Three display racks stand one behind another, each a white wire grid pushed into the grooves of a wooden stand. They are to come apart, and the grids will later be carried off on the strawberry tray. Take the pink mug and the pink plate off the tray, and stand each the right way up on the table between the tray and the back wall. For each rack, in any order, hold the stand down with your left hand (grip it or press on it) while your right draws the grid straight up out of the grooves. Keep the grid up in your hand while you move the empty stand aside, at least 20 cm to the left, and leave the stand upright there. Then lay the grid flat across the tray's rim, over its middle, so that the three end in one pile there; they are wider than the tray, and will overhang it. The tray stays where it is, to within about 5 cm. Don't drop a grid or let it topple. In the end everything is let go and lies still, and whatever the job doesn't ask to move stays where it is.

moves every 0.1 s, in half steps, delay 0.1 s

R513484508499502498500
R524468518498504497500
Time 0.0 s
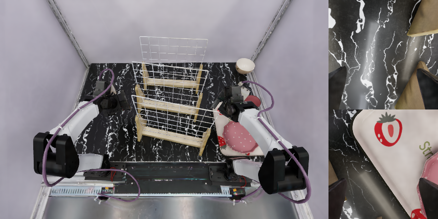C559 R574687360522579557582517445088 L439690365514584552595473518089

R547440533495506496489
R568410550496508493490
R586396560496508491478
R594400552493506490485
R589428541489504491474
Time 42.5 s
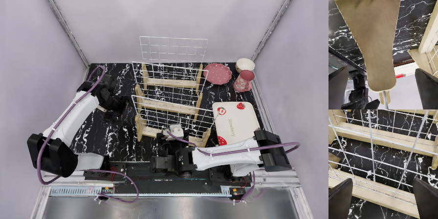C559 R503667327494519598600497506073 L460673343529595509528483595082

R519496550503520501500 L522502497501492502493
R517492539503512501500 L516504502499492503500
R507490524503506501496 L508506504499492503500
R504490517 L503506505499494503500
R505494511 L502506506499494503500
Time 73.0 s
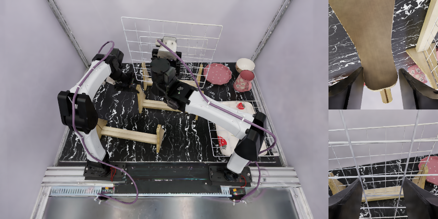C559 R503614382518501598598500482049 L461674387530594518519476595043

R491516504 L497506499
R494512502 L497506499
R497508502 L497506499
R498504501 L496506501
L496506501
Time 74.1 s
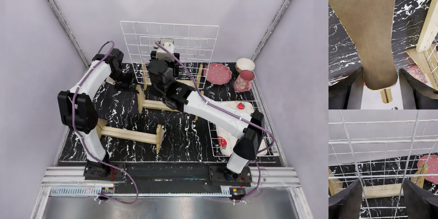C559 R502616382518502598598496482049 L461674387530594516519478596043

L433458497503502491490
L417460503507502488490
L437460507511502488490
L438460508514504488490
L435460508515504490490
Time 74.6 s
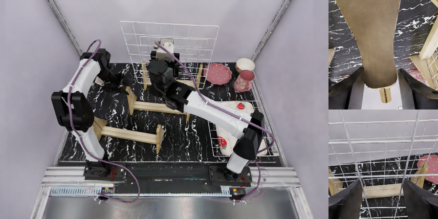C559 R502616382518502598598496482049 L447674384529595510517484597041

L438460508517506489490
L427460511518504490490
L424460513519506489490
L432460514519506489490
L429460517519506489490
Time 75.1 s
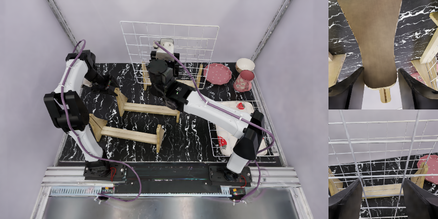C559 R502616382518502598598496482049 L432674382529595509516486598041

L428460515519506489490
L435460518522506490490
L429460517522504490490
L426460516522504490490
L432460517522506490490
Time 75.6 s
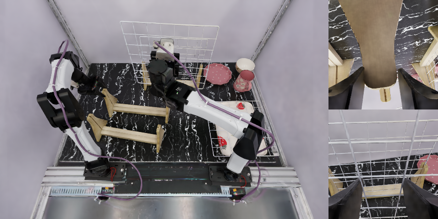C559 R502616382518502598598496482049 L414674381530595508516487598041

R521506510496500498490 L432468517523504494490
R542516520492500496490 L434478516524504496490
R565528524487498495490 L452486518523506499490
R587536525481500494490 L467492522523506501490
R599534517479498495490 L479500526523504501490
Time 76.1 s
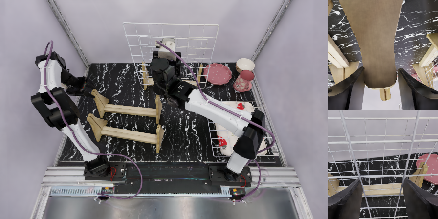C559 R507622387517508598598491483049 L404673379531595509516486598041

R576512502486498500490 L483500528523504501490
R572512492487496502490 L483500528523504501490
R573520489482498502490 L484500530521504503490
R585536490478498500490 L484500530522504504490
R578528490481500501490 L484500530522504504490
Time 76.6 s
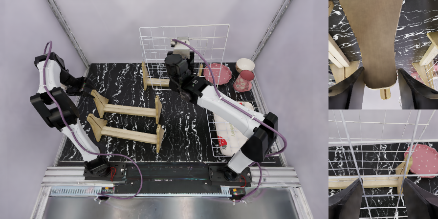C559 R521628390517520597598487485049 L404673379532594509516485598041

R578532483479502502490 L484500530522504504490
R574534477479500505490 L484500530522504504490
R581540474476502504490 L484500530522504504490
R574532477481502503490 L484500530521504503490
R572532471479504505490 L484500530521504503490
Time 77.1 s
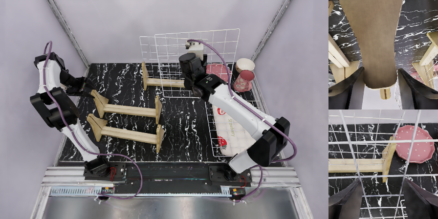C559 R535637389519534592598484486049 L404673379532594509516485598041

R567538464478502507490 L484500530522504504490
R576546458476504507490 L484500530522504504490
R566536462480504506490 L484500530522504504490
R563536457478504507490 L484500530522504504540
R559538455477504509490 L484500530521504503540
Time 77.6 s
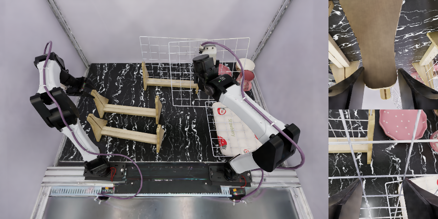C559 R546645385520547586598485486049 L404674379532594509517485597044

R568548447472506509490 L486494529519502504534
R561538454477506506490 L490484528517498500505
R554540449473504506490 L495484521513498498500
R551544446471502507490 L500484514509498496500
R556548440468504510490 L502484511508498497500
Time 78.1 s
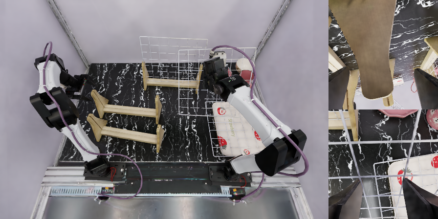C559 R557654378519564575598487486049 L401676382529595514520480596082

R562556434462502509490 L504484507505498497500
R558558432460498508490 L503486505
R545552438464496508490 L502488503
R544554434462494509490 L502494499
R545554431460492508490 L502498496
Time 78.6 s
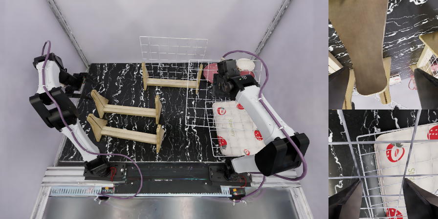C559 R567664370517578560598490485049 L401674383530594517519476595082

R544550434464492508490 L502500496
R547554430461492507490 L501488494
R545560428458490506490 L500478493
R547560427458490506490 L500472493
R549568430456490506490 L500466490
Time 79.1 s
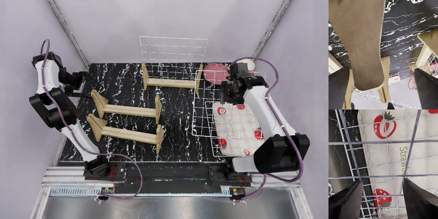C559 R577672361511590541599494487049 L401671384529594519519475595082

R549578433452488508490 L503462486497500499500
R543578439452488508490 L503462486
R543582446452488508490 L514474485498506504500
R541584450452486508490 L524484486500512507500
R539582454455484509490 L531490486502514511500
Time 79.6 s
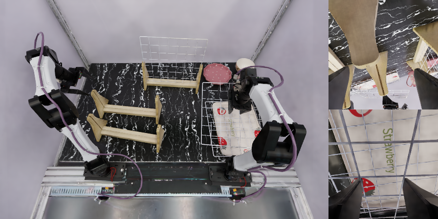C559 R587685355507598520599495491049 L401664383528594520519474595082

R536580454458484509490 L538488484507518517500
R527570455462486509490 L540488485511520519500
R521560457467486508490 L537490490513520523500
R515550461473488506490 L524494496515518522500
R513542462476490507490 L514502500511516519500
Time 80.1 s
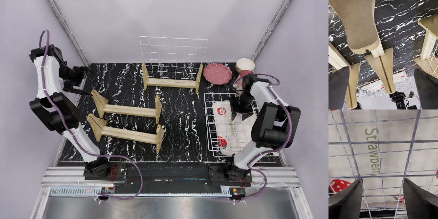C559 R594698352502600502600498497049 L408661381525594523529471591082

R507528464480494506490 L507508503508512516500
R501524466485494506490 L507508503507510514500
R496522466486496505490 L507506500507510514500
R495524467486496505490 L512502499507510514500
R494526466486498505490 L512500499508512516500
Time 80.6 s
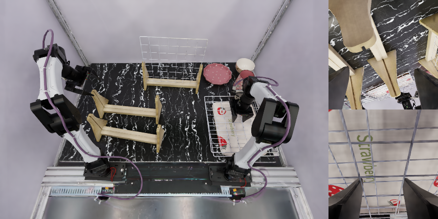C559 R596702352502600500600498499049 L410661381522594525533469589082

R495528465486498505490 L512502499507512514500
R494528463486498505490 L511504498507510514500
R495522465486498505490 L506504498506508513500
R494516466486498505490 L504504499505508511500
R495512467486498505490 L501504502505506511500
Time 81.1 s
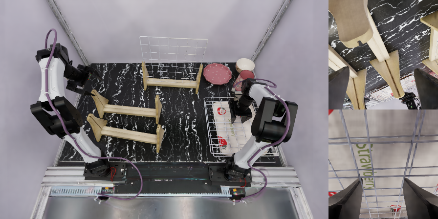C559 R595705352501600499600499499049 L412661381520594526537468587082

R495510465486498505490 L499506503504506509500
R494510463485498506490 L501506502504506509500
R493510461483498504490 L500504500504506509500
R494508466486498505490 L500504500503504508500
R495504472488498503490 L500500500503504505500
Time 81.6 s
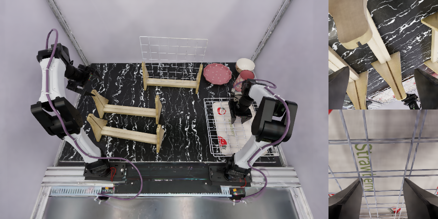C559 R595706350501600497600499499049 L412661381518595527540468586082

R497500481492498503490
R498498489
R499498496
hold
hold
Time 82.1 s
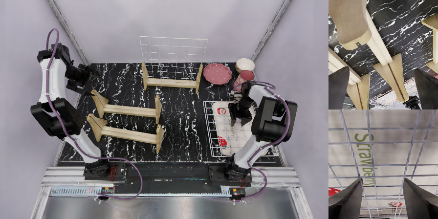C559 R595706348499600494600501501049 L412661381517595528541467585082

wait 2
R498506501
R497514502
R494516502
R495516506
R495514506502502499514
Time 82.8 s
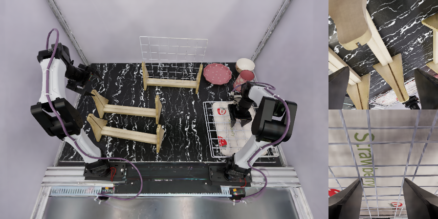C559 R595707347499600494600501500049 L412661381517595528541467585082

R496510505502502499513
R495508503500502500513
R496508505
R496508505
R498508504
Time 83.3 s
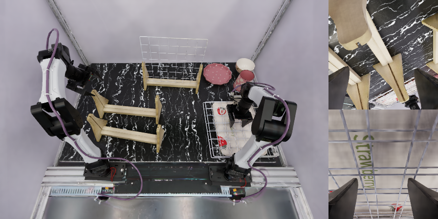C559 R595708347499600493600501500061 L412661381517595528541467585082

R499506506
R498480508 L511500498503504505500
R497454509 L521498498508508509500
R483440531515500494500 L532496498515514514494
R469428557528498491500 L534490504523518520494
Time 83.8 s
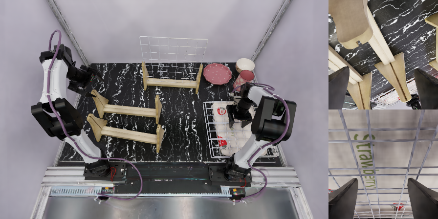C559 R594707347499600491600501499061 L415663379517595527544468584081

R461426570535498488500 L527488508527518523495
R456420578541500489500 L523492516528518524500
R457420582547504490500 L520498523528516524500
R454420582548506492500 L521502527528518524500
R450418583550506492500 L522506533530518526493
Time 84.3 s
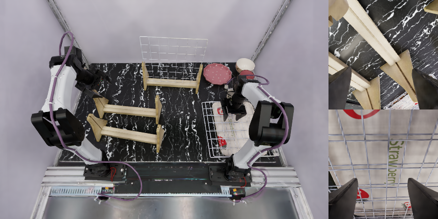C559 R583699355502600507600498502061 L424663378512592537558463573076

R447414586552506494500 L521504541530518526493
R446412588554506497500 L520504547532518526495
R466426571544506497500 L509498542526510521500
R465424572547506497505 L508504548526510521500
R460422576549504498505 L513504554529512521500
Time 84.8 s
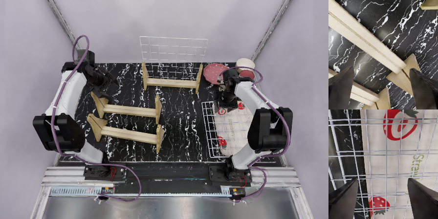C559 R573693364503597523600497501061 L430666381508589545569463561070

R448414584554502497500 L522510560531516525500
R439408592558502500500 L527512561534518525492
R440408596560504500500 L528508566537518526492
R443408597562506502500 L523506566536516524494
R442410600563506501505 L523502566537516526500
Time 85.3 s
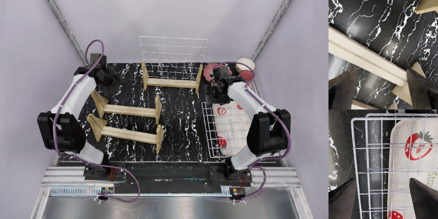C559 R562687372502591541600496503065 L437671386505584554580465548063

R442408603566506501505 L524500568538518525500
R445410600563506501500 L524504564536516524500
R443416601563508501500 L525506562537518526493
R442426603563510501500 L529506565537518526493
R445434598560510500500 L527508561534516525495
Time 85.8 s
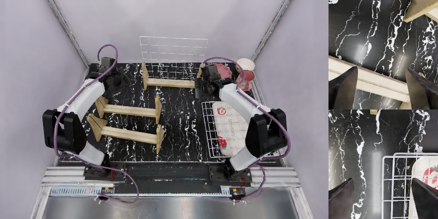C559 R548680385502576565600495503070 L445675393504575566591469528056

R441444595559512501500 L531510564536516524500
R441446591559514501500 L532514568536516524500
R447448582554514502500 L529514565533514524500
R444446577556514503506 L534512571534516525500
R441442577557514505506 L537508576536516524500
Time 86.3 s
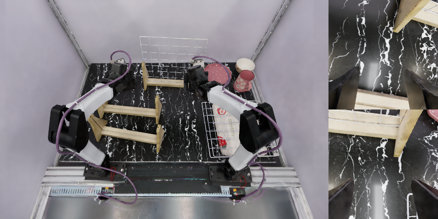C559 R535678397503558581600494501072 L452680399506565576597478511056

R446440570554514505500 L535508573535514522500
R442438571556512503500 L536512577535514522500
R441430574558512504500 L536512582535516522500
R444422574558512504500 L535510583535514522500
R443414573557512505500 L534508586532514519500
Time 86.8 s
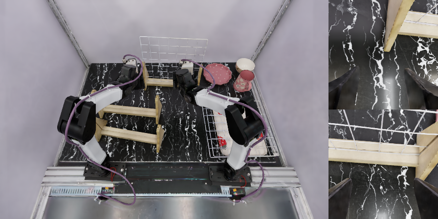C559 R522679406505540592600492498076 L460686408509556582599490496056

R448402569556510508500 L534498586533512516500
R453392566554510509500 L530488586532508512500
R462398555550510510500 L529476582533506509500
R473408542542510508500 L523468569529504504500
R481416532536508510500 L517466564526500502500
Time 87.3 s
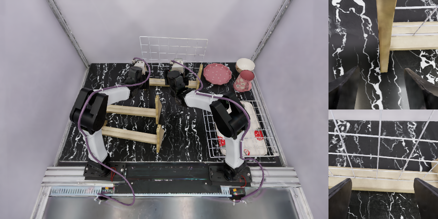C559 R513675415506521598600493496076 L465692417511550586599500487056

R485422527532508507500 L510468558520498501500
R486424526530508509500 L508472558518496498500
R484428526527506508500 L504478553516496499500
R484434523526506506500 L504482548513496498500
R486434522524506508500 L505482547513496498500
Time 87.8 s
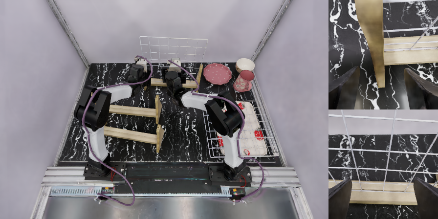C559 R510673417506514599600494494076 L466691422512547587599501486056

R485434520524506508500 L507482549513496498500
R490436517523506509500 L504482541512496499500
R493436514520506508500 L502482535511496498500
R496438512519506506500 L499482530511496498500
R498440511517506508500 L499482530511496498500
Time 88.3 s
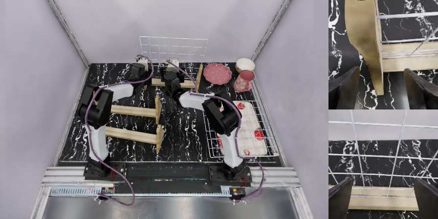C559 R509672418507511599600494494076 L467691424512547588599501485056

R498442511517504508500 L499482530511496498500
R496444512517504508500 L499482530511496498500
R497450509514504507500 L498484526511496498500
R497466507511502505500 L495488518509496499500
R501486502 L493490512506498501500
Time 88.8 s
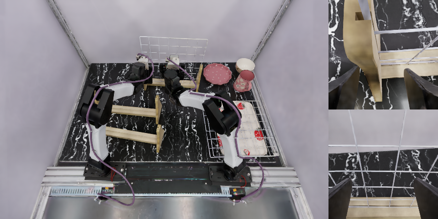C559 R508666420508504600600498492076 L468690426513544589599501486056

L493494507
R502506499 L493496504
R502508499 L494500502
R502508499 L497502499
R502508499 L499502498
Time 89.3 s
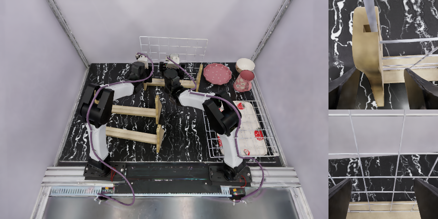C559 R508664420509502600600499491076 L467689428512542590599502487056

R502508499 L501504497
R502508499
R502506499
R502508499
R502506499
R501508497
R501506497
R501506497
R502506499
R502504499
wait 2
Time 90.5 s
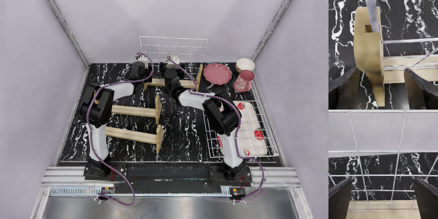C559 R508665420509503600600498491076 L467689428512542590599502487056

hold
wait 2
R497496524 L496502498499500498491
R494494545 L493502497499500498491
R494494555 L491502497499500498489
R495490557 L491502497500500500495
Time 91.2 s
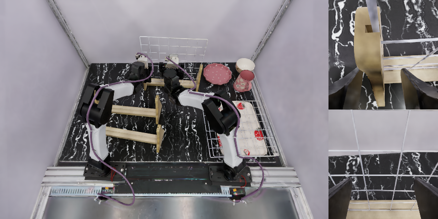C559 R508666422508504600600497492076 L467689428511542590599502487047

R500490543 L492502496500500500494
R500488532 L494502495
R494484523 L496502493
R494486519 L494502495
R496486515 L494502495499502498493
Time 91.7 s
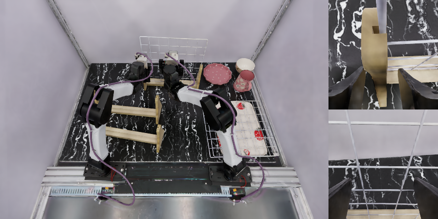C559 R508667427509505600600497492076 L466689428511542590599502487041

R497486514 L495500496499502498493
R497486514504500502460 L498494497502502499461
R497484514504500502460 L499494496502500499466
R498486511504500502460 L501494497502500499480
R500488507504500502460 L498494497500500500488
